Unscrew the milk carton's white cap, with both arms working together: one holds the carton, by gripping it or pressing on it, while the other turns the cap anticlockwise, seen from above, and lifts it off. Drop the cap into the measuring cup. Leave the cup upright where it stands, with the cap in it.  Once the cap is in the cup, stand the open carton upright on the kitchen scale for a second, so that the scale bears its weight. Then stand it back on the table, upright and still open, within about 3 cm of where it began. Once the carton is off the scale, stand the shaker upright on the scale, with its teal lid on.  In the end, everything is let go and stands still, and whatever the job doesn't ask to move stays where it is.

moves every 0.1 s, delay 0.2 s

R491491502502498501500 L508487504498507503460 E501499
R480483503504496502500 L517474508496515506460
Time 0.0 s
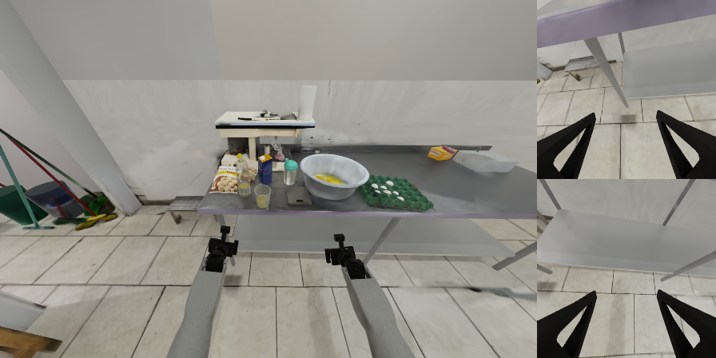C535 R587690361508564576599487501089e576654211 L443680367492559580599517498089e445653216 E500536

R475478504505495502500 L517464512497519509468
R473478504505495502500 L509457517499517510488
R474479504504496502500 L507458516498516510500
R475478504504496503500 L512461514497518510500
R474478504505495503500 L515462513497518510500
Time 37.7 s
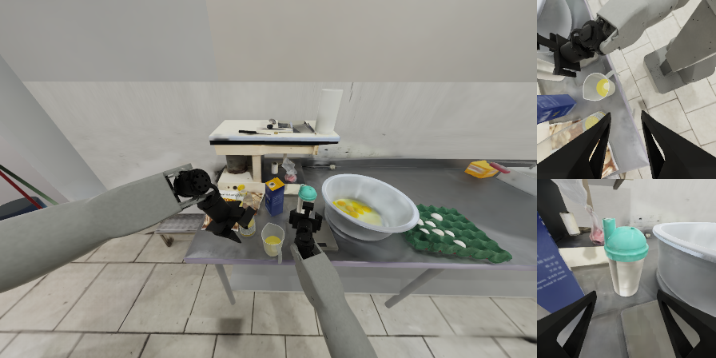C535 R545635376526522594596499474089e560655226 L481602320547588495461516410044e367566261 E500535

R505510524
R507513531
R509511532
R506508526
R504505521e511496521
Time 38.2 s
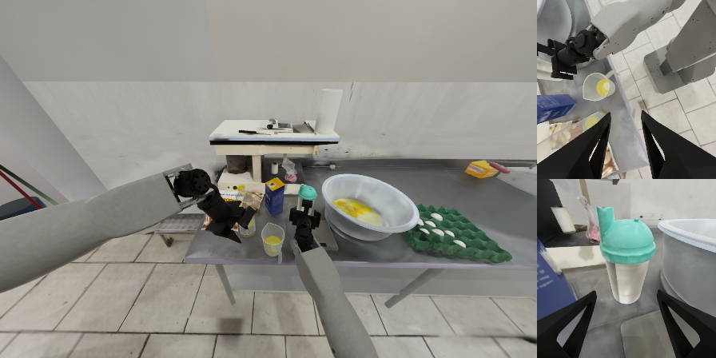C535 R547640386526522594596499473089e561654232 L481602320547588495461516410044e367566261 E500535

R504503518e513496518
R507503518
R507503515
R504502512
R502501510
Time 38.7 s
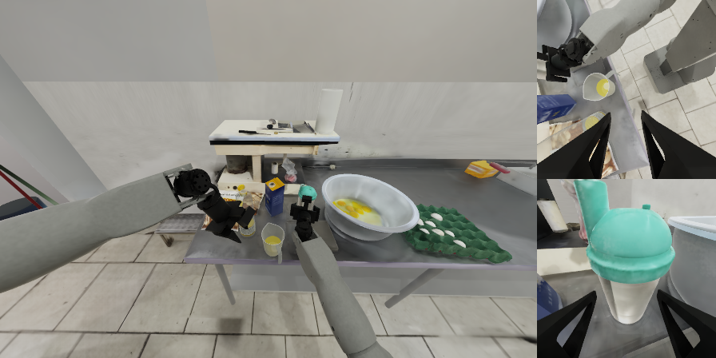C535 R550643395526522594596499473089e564652241 L481602320547588495461516410044e367566261 E500535

R502501507
R502501506e508498507
R502502506e508498507
R504501508
R504501508
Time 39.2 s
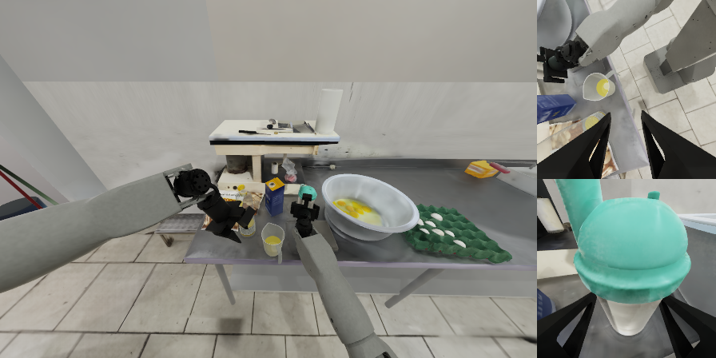C535 R550644398525522594597499474089e565651244 L481602320547588495461516410044e367566261 E500535

R502501506
R502500503
hold
hold
hold
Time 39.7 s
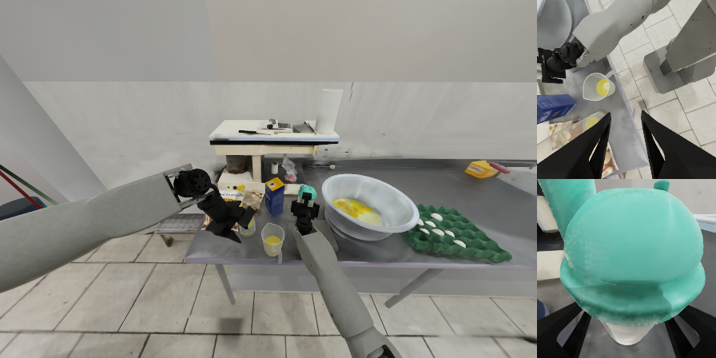C535 R551644400526522594596499474089e566650246 L481602320547588495461516410044e367566261 E500535

R501500500500500500479
R501500500500500500479
R500500500500500500488
R500500500500500500489
R500500500500500500489
hold
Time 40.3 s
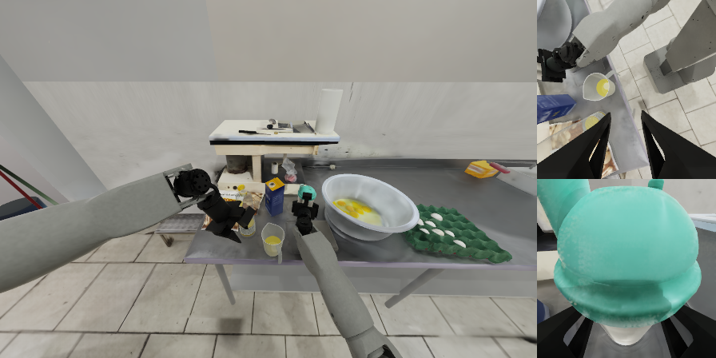C535 R551644401526522594596499474080e566650246 L481602320547588495461516410044e367566261 E500535

hold
R495482497
R491464494
R490450487501498501490
R491444483503496501490
R496463473503493500490
R502485465502490500490
R507499461500489499490
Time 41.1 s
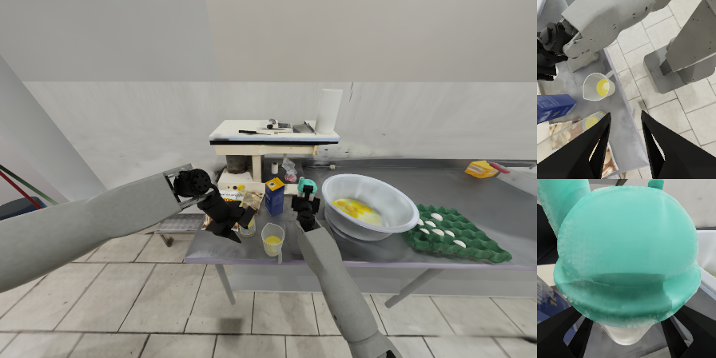C535 R547625394520523595598501479080e569651243 L481602320547588495461516410044e367566261 E500535

R505506459499490499490
R500499461501490499490
R495493462502489500490
R505493465502489500490
R517497467501489499490
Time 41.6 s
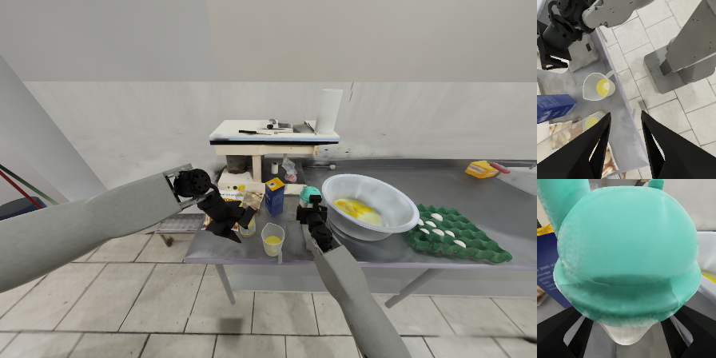C535 R547627375501524597600500499080e583654228 L481602320547588495461516410044e367566261 E500535

R526499471501491499490
R532503479501494499490
R529507485502494499490
R523509488501495499490
R513511493e512496485
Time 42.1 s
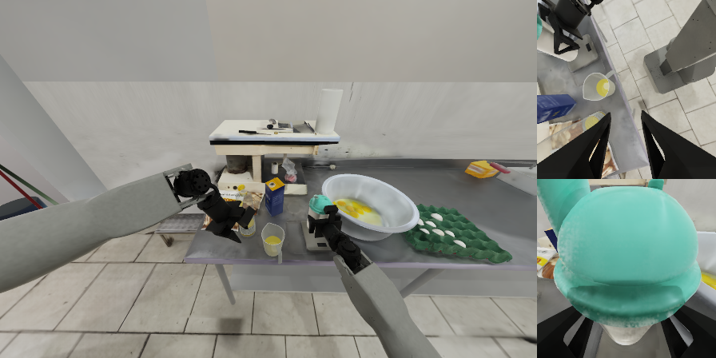C535 R557630363486524596599500515080e599651215 L481602320547588495461516410044e367566261 E500535

R506510498
R498510500
R497509500
R499507500
R500502500
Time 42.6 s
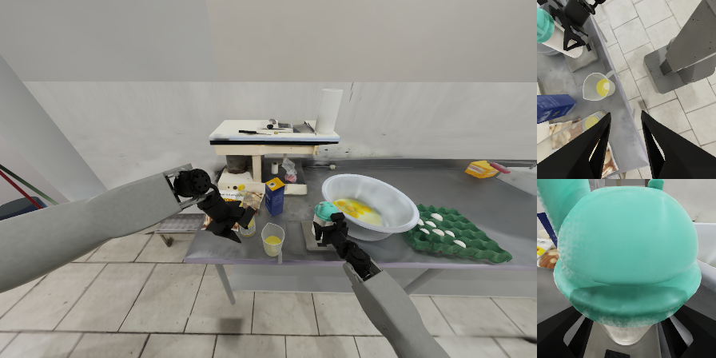C535 R560637361484525595599499517080e605650210 L481602320547588495461516410044e367566261 E500535

R500501500
R499502500
R499503500
R499503500
R499502500
